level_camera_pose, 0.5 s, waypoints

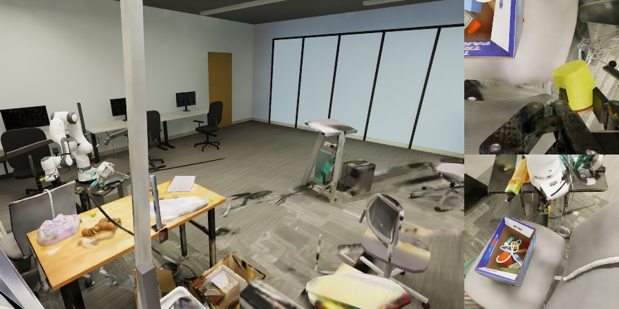R -1504 1076 1967, 9 99 8, 47 -12 88, 30. Camera 1003, 0 34 94, 100 0 0
R124769742509599508547488588030

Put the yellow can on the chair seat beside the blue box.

R127816746502600503580497560000
